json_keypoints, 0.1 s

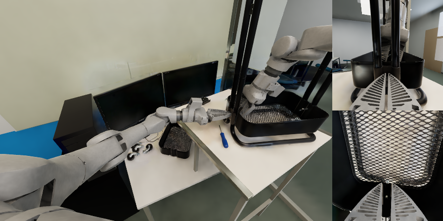R 653 -177 96, 10 30 -95, -96 -21 -16, 21. L 641 -127 107, 22 -97 -7, -98 -22 0, 3. Base. Head 13 36. Camera 46 35 548, 79 22 -58, 20 -98 -9
{"right": {"points": [640.9, -212.6, 210.5, 672.4, -172.9, 99.9, 632.9, -181.6, 93.1]}, "left": {"points": [614.5, -9.9, 115.9, 629.8, -129.2, 107.2, 651.9, -124.2, 107.3]}, "base": [0.0, 0.0, 0.000], "head": [0.223, 0.633]}

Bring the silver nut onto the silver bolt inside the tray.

{"right": {"points": [643.9, -208.7, 213.6, 676.2, -169.5, 102.8, 635.7, -178.9, 95.8]}, "left": {"points": [614.3, -9.7, 116.1, 629.4, -129.0, 107.4, 652.0, -123.9, 107.4]}, "head": [0.224, 0.634]}
